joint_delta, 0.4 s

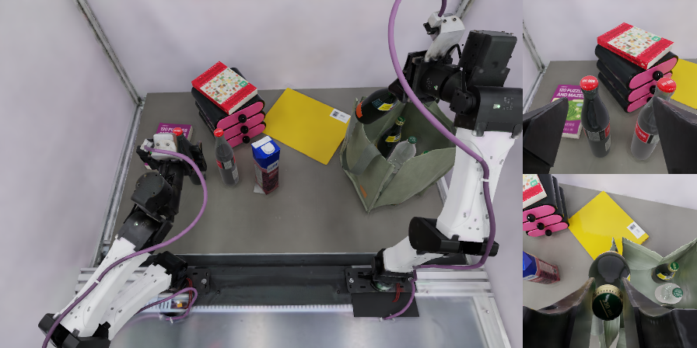R joints -5 88 134 -73 -22 -7, 342 -277 453, 84 31 -44, 30 -95 -9, 27. L joints -30 36 39 1 -30 3, 280 244 327, 100 0 6, 0 -100 0, 85. Camera -172 13 959, 49 3 -87, 0 -100 -4

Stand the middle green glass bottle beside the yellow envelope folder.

R570478509566575529473 L500500500500500500501
